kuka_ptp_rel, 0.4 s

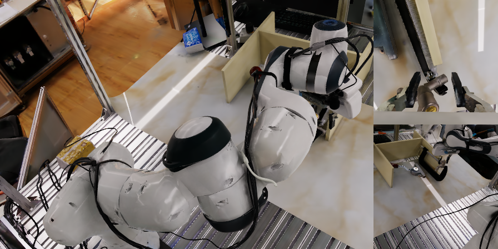R joints -78 66 76 -96 -68 103 68, 605 -264 139, -3 -4 -100, -18 -98 4, 52. Camera -80 -531 992, 40 54 -74, 63 -75 -20

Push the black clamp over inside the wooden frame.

PTP_REL {A1 0.48, A2 -0.45, A3 0.29, A4 -2.10, A5 -1.97, A6 -0.31, A7 2.47}
GRIP(38.9)
